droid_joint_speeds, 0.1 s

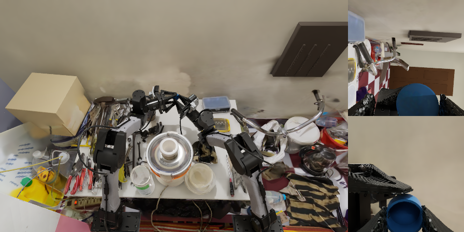R joints 30 133 83 68 -14 6, 521 46 569, 67 68 28, 71 -70 -1, 33. L joints -12 124 85 36 55 -90, 527 61 562, 39 -92 -2, 4 -1 100, 61. Camera -102 35 1326, 56 3 -82, 3 -100 -2

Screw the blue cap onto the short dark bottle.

[0.00, 0.00, 0.00, 0.00, 0.00, 0.00, 0.76, 0.00, 0.00, 0.00, 0.00, 0.00, 0.00, 0.36]
